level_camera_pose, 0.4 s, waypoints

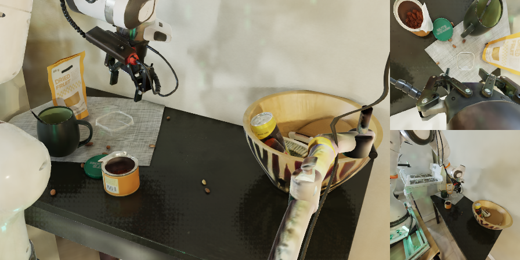R -178 627 1148, -20 98 3, -74 -18 65, 88. Camera 761, 0 54 84, 100 0 0
R456657537480598503426482565088

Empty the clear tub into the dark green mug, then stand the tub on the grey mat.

done
